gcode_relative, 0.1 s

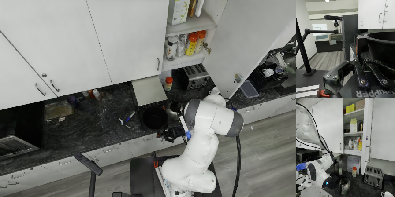R 266 98 406, -16 99 1, 98 16 -7, 10. Camera -89 198 1412, 55 -4 -84, -7 -100 0

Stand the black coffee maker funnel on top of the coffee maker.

G91 G1 X4.7 Y1.0 Z19.8 A0.0 B0.0 C-0.6 S0.0
